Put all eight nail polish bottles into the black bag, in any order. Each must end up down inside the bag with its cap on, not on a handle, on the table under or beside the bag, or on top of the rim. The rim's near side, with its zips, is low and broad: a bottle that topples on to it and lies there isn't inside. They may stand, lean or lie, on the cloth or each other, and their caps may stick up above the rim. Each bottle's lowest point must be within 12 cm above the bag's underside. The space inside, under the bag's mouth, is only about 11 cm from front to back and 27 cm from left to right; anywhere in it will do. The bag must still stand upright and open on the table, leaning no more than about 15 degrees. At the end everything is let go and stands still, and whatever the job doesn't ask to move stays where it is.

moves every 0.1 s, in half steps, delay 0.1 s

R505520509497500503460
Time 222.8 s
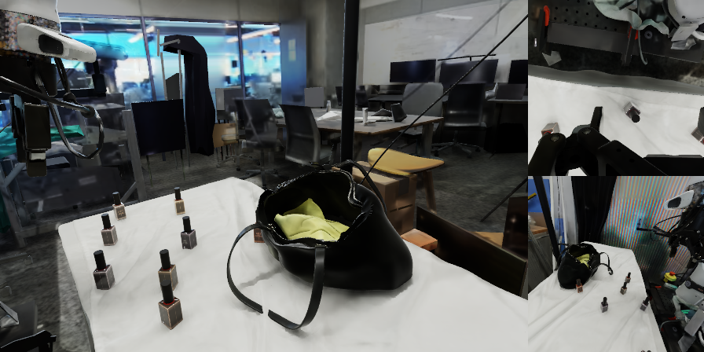C519 R410537367484598492431495572086e342447284

R512538520492502506460
R517558532487502510460
R521572541483504514462
R526574547479506516472
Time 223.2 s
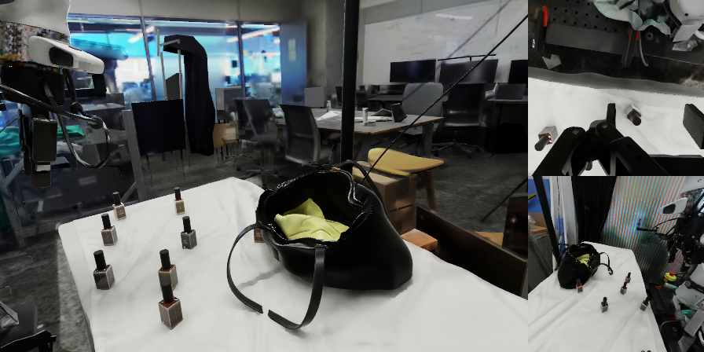C519 R410540368482598490431495572065e345446286

R528574551478506518481
R530572551476506519491
R532574550476506519500
R533576545476508516500
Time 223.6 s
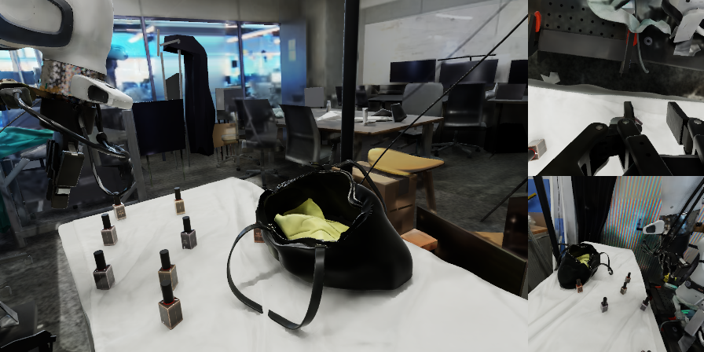C519 R412551373474595481433496574036e358440300

R534574541477506515500
R529554531481504510500
R526548525486504507500
R523540519489504504500
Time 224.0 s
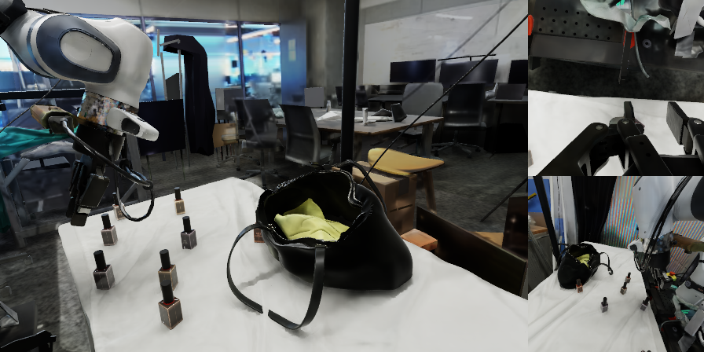C519 R414563378464589472435498576036e374440316

R520536514490504502500
R518532513492502501500
R515522510494502501500
R515518507
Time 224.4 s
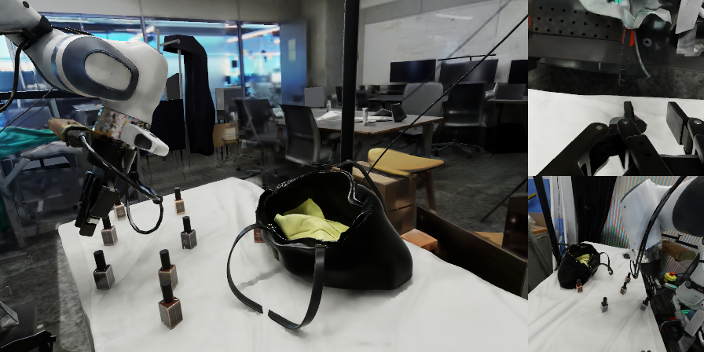C519 R415569380461587469435499576036e381442322

R513516506
R515516504
R513518503
R513518503
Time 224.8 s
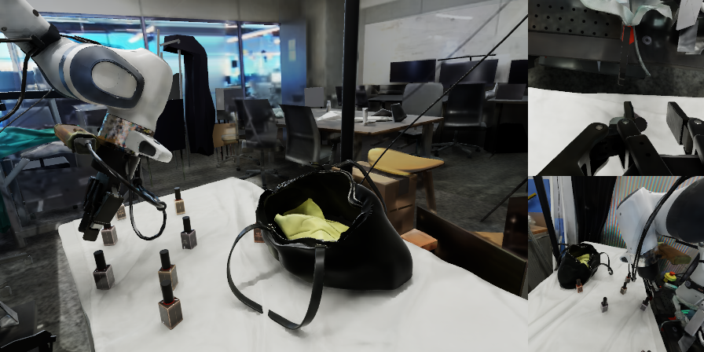C519 R416572381460586468436498577036e383442324

R512516502
R512510502
R510506500
R510502500
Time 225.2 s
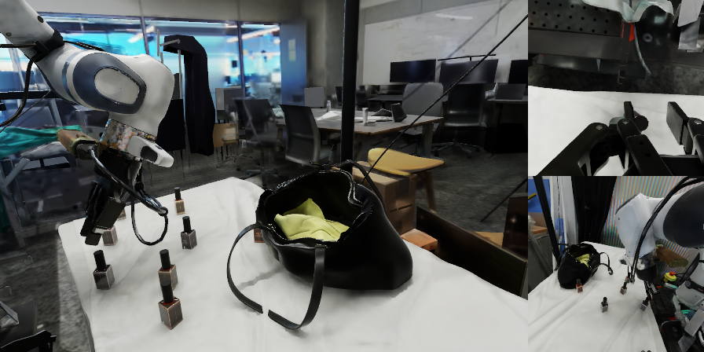C519 R416574381460586468436498577036e385443325

R510500500
R510498500
R511498499
R510498500
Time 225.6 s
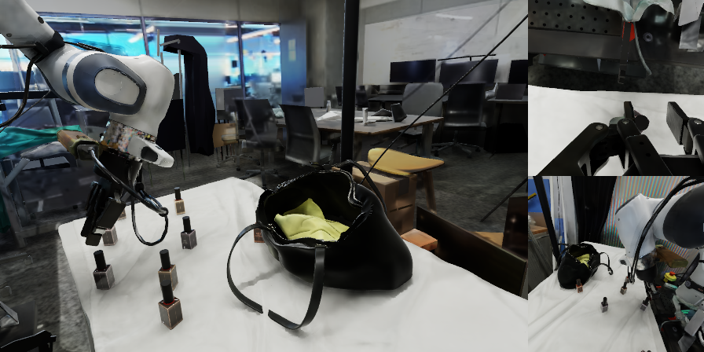C519 R416574381460586468436499577036e385443326

R507500501
hold
hold
hold
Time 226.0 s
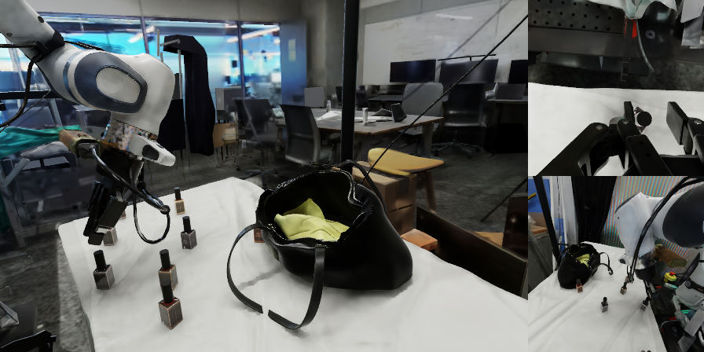C519 R417574381461587468436500577036e385443326

hold
R500520500
R499534502
R499544502
R498546499
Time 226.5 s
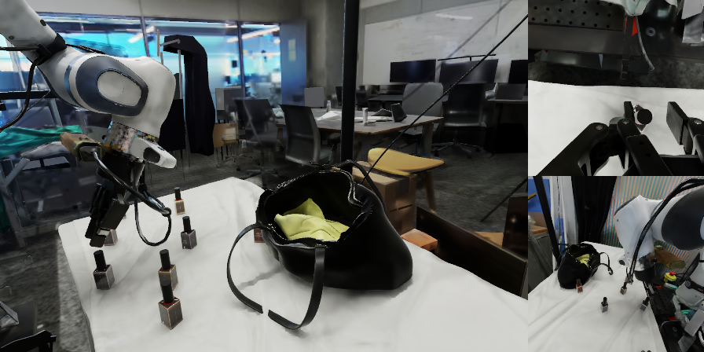C519 R418575381462587468436500577036e386443326

R497542497
R495534496
R495526496
R495522496
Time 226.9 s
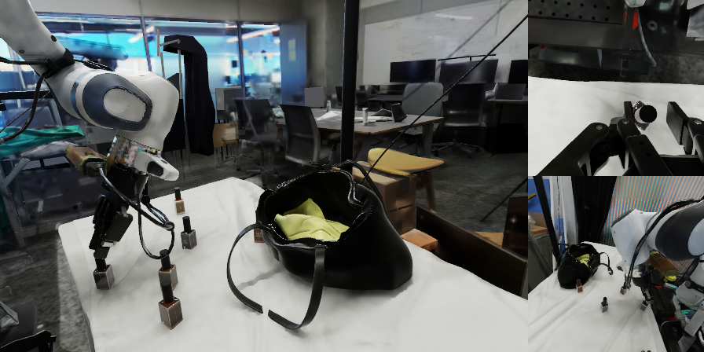C519 R418582382461586468436500577036e389445330

R495520496
R497520495
R497516495
R495512493
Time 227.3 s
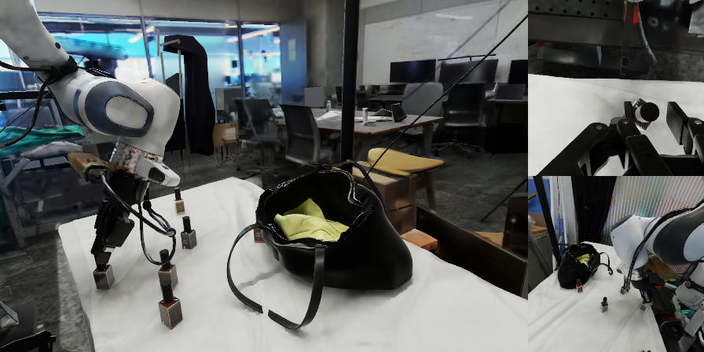C519 R418585382461586468436500577036e391446331

R495506493
R495502493
R497500495
R497500495
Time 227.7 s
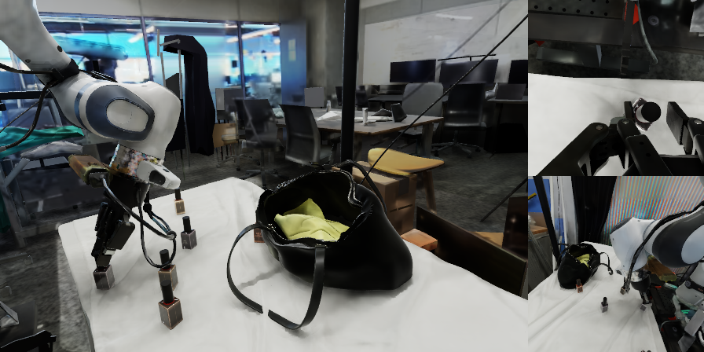C519 R418586382461586468436500577036e392446332

R497500495
R497500495
R497500495
R497498497
R498496499
R498496499
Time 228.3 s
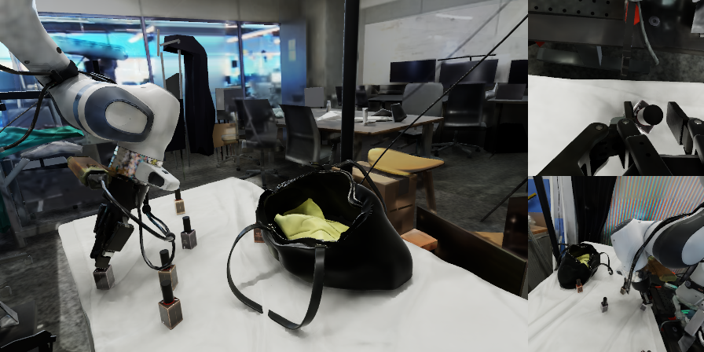C519 R417587382461586468436500577036e392446332

R500496500
R498496499
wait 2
R500498500498500499463
R500500500500500500463
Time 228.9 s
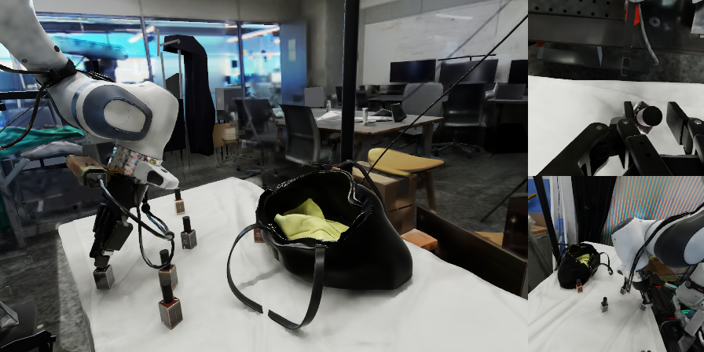C519 R417586381461586468436500577036e391446331

R500500500500500500465
R501500498500500500475
R501500498500500500482
R500502500500500500482
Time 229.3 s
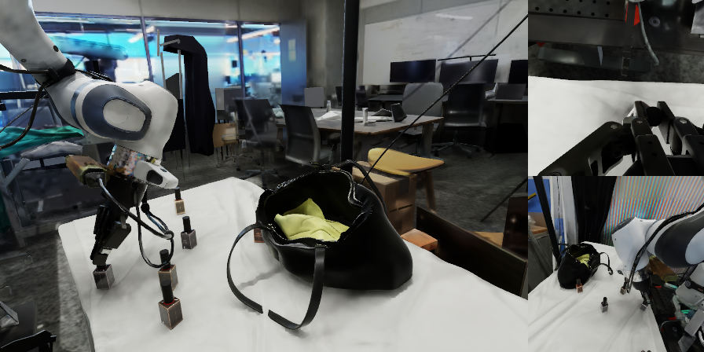C519 R417586381462587468436500577017e390446331

R500502500500500500482
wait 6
R507472501
R513444500501500498490
R544412503506502492490
R573386503510502485490
R600374502514504480490
R612372499516504477490
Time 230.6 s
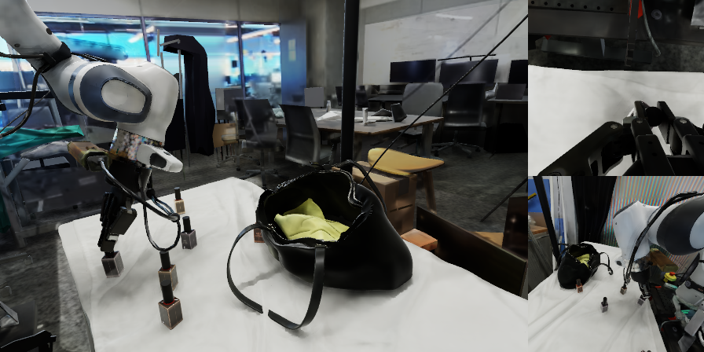C519 R424577383467590472437501578017e387444327

R616380495516504477490
R616388495518504476490
R605404496517502480490
R595420498515502482490
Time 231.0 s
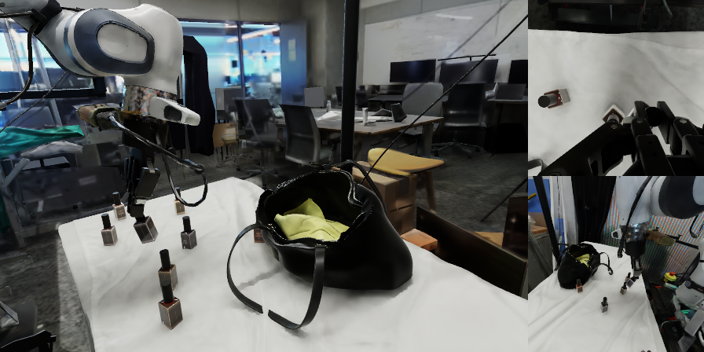C519 R439562383478596480440503580017e381441319

R591434500515502482490
R591444503514500480490
R597452502514500480490
R600458502515500479490
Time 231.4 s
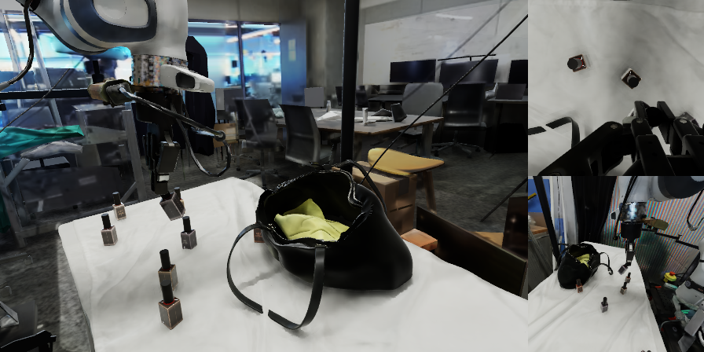C519 R454551383490599490443503582017e378440315

R604466503515500479490
R605472502515502479490
R607484500514502480490
R608496501514500480490
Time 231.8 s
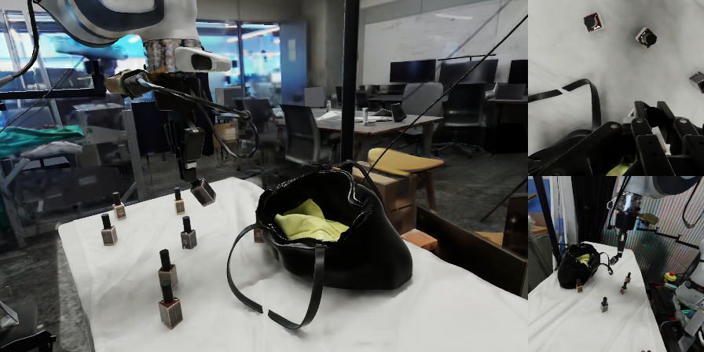C519 R468546384502600498446502584017e378440314

R610512503513500482490
R611526504511500481490
R611540504510500482490
R610546505510500482490
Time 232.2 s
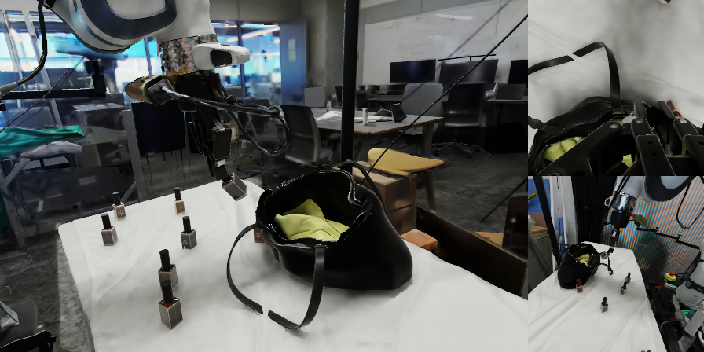C519 R480546384512599506448502585017e380440314

R608550504510500485490
R608550504510500485490
R609548510510500485490
R609548515510500485490
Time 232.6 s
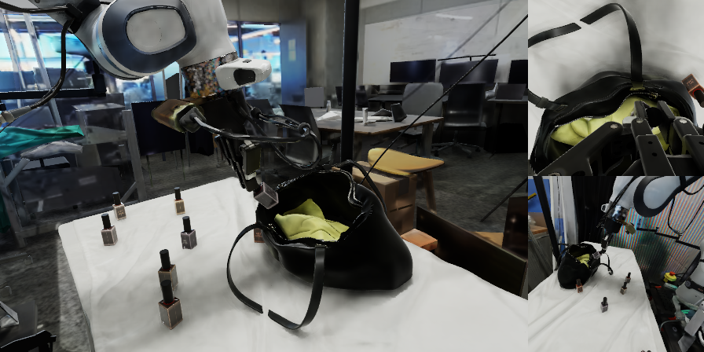C519 R495552384524596512450502586017e388442319

R609548525510500488490
R608550530509500489490
R606554536506500492490
R602556537507500495490
